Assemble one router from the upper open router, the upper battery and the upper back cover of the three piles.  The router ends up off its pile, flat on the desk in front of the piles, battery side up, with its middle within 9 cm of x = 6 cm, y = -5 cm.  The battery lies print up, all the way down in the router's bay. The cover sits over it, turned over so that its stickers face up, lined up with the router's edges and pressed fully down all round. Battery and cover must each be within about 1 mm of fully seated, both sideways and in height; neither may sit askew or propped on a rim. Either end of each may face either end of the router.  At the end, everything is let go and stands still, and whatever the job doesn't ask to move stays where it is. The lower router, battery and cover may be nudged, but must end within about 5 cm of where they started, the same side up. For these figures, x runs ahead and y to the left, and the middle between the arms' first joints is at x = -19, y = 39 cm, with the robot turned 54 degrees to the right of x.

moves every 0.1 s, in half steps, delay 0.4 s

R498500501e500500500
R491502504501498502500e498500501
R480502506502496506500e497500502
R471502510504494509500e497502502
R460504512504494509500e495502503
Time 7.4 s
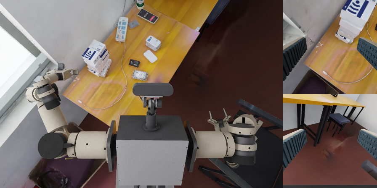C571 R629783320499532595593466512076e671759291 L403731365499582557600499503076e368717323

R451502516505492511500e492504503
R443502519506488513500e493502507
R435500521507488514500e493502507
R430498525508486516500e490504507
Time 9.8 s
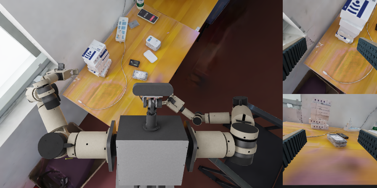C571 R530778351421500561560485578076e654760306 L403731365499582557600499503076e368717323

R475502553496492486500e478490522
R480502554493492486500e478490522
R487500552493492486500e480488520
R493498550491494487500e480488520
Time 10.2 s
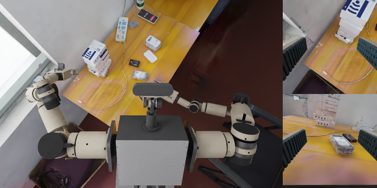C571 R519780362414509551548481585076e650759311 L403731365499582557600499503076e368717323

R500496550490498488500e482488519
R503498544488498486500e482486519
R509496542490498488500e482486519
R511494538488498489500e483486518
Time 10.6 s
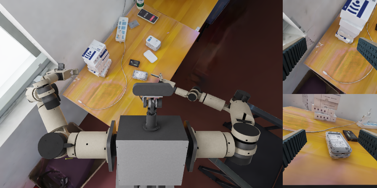C571 R515781373413523544540481589076e645756316 L403731365499582557600499503076e368717323

R512494533486498490500e482486517
R513492527487500492500e486488514
R514492522487500492500e487488513
R513490520488500493500e486488512
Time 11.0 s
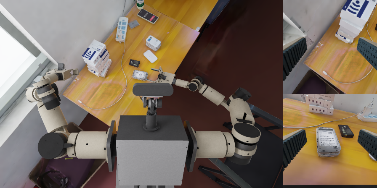C571 R517781382415535539537485592076e641754320 L403731365499582557600499503076e368717323

R514490517489500495500e488490510
R513492513491502494500e489490509
R511492509491502494500e491492508
R509492506492500496500e493492507
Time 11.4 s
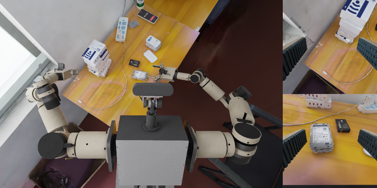C571 R520780387418545535535492593076e638751323 L403731365499582557600499503076e368717323

R509494506494500499500e494494506
R505496504497500499500e497496502
R504498502e497498502
Re497498502
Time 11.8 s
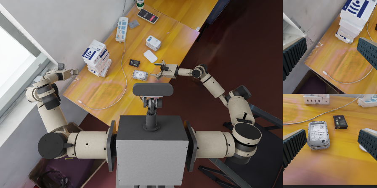C571 R523779389420552531535498594076e636749325 L403731365499582557600499503076e368717323

hold
hold
hold
hold
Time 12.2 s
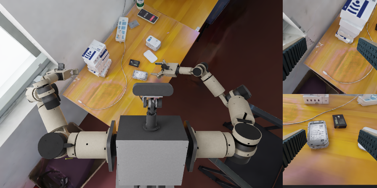C571 R524778390421553530535499594076e635748325 L403731365499582557600499503076e368717323

R496496512500502500500e491498504
R490486547504508502500e471500507
R483478586509516503500e446502509
R478478608512522504500e426500508
R474486613509526503500e411498506
R467504599504526502500e398494502
R457526569499520498500e394488496
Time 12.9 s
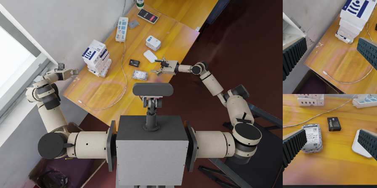C571 R523776398422551536540497592076e630748326 L403731365499582557600499503076e368717323

R444550535491514497500e394480491
R428564497486508497500e402476486
R421566464487502494500e414476483
R420560445487496494500e430478481
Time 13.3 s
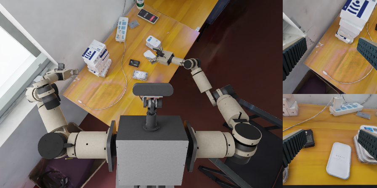C571 R517776421430548553556492582076e611747327 L403731365499582557600499503076e368717323

R432544444488492496500e447478485
R457524461492494498500e470486491
R482508483e491496497
R496500498
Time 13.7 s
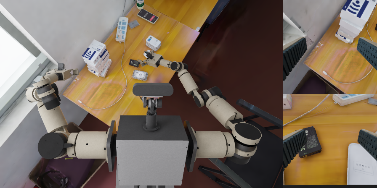C571 R502790418435556551560497580076e591743325 L403731365499582557600499503076e368717323

hold
hold
hold
hold
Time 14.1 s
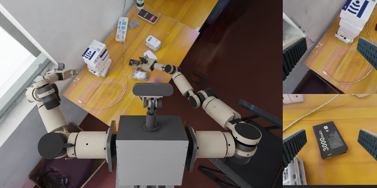C571 R494795412434559546557500582076e584740323 L403731365499582557600499503076e368717323

R499506498500500500488
R497512499500500500488
R497512499500500500491
R496510501
R497508499
R499504498
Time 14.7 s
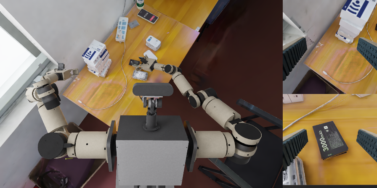C571 R494795412434559546557500582070e584739323 L403731365499582557600499503076e368717323

R500508500
R500508500
R500502500500500500490
R500500500500500500490
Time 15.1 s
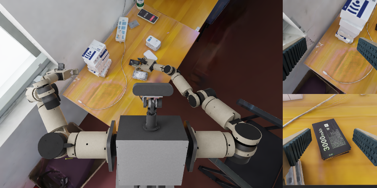C571 R494797412434559546557500582065e583738323 L403731365499582557600499503076e368717323

R500500500500500500492
hold
hold
hold
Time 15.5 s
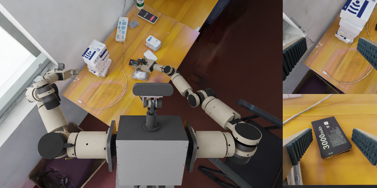C571 R494798412434559546557500582059e582737323 L403731365499582557600499503076e368717323

hold
R503500501500512500500
R504500499500524500500
R502504496500524500500
R503504498500526500500e512504499
R505502497502526499500e504494502
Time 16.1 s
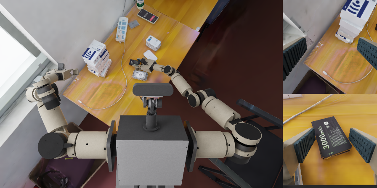C571 R494798412435559548559500581055e583738323 L403731365499582557600499503076e368717323

R506500498502524496500
R503502498499526498500
R502500496498526501500
R501500497500514500506
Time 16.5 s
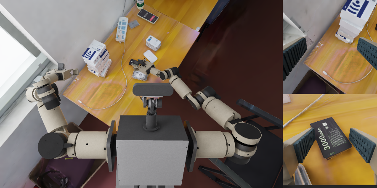C571 R494798412446558560575501567055e585743321 L403731365499582557600499503076e368717323

R498500497501502502506
R500500500500500500505
hold
hold
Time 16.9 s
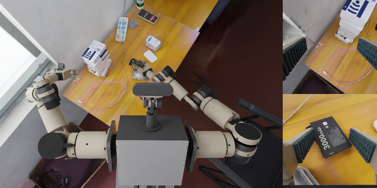C571 R496798412458559569585500552056e581741319 L403731365499582557600499503076e368717323

hold
R498500501500490500500
R497500502500478500500
R499500503500480500500
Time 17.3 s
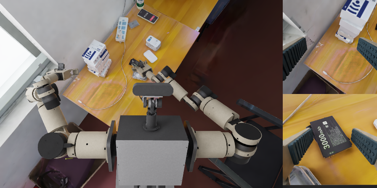C571 R495798411458559569586500552061e581741319 L403731365499582557600499503076e368717323

R499500503500482500500
R497500502500478500500
R499500503500482500500
R499498503500482500500
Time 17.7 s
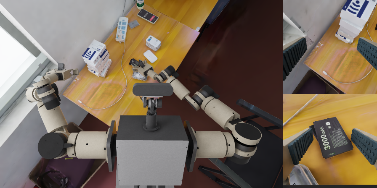C571 R495798411451559564580500560061e584742320 L403731365499582557600499503076e368717323

R497498502498478501500
R498498504498482501500
R497498502498492501500
hold
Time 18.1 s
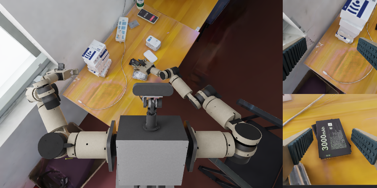C571 R494798412442559556569499572061e586741322 L403731365499582557600499503076e368717323

hold
hold
hold
R497500499500496500500
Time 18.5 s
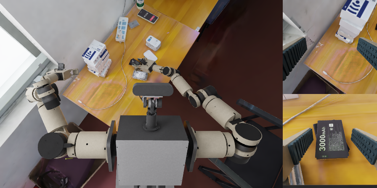C571 R494798412436559550561500579061e584738323 L403731365499582557600499503076e368717323

R496502498500492500500
R497500499498496501482
R497500499500498500482
R497500499500498500488
hold
